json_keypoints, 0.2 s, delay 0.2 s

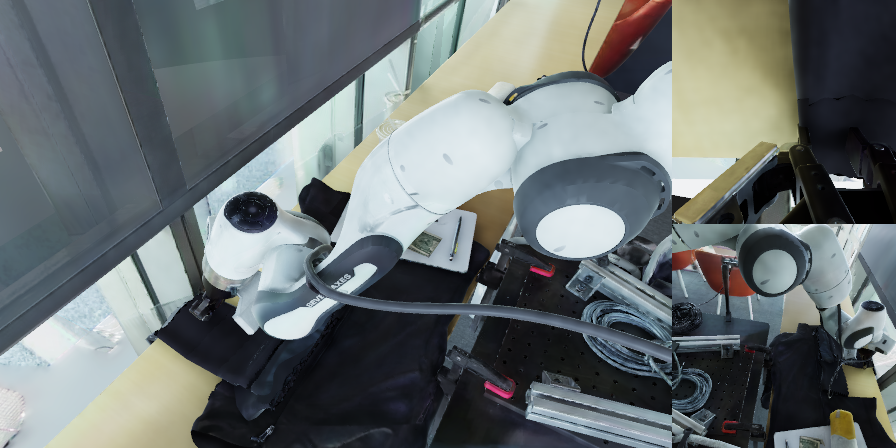R 788 239 18, 42 2 -91, -6 100 0, 31. Camera 298 551 747, 40 -60 -69, -83 -55 0
{"arm": {"points": [737.5, 236.2, 127.1, 789.0, 213.4, 18.1, 786.1, 264.4, 18.0]}}

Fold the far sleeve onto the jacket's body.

{"arm": {"points": [739.6, 230.1, 124.3, 790.2, 223.9, 15.1, 788.7, 244.1, 15.2]}}
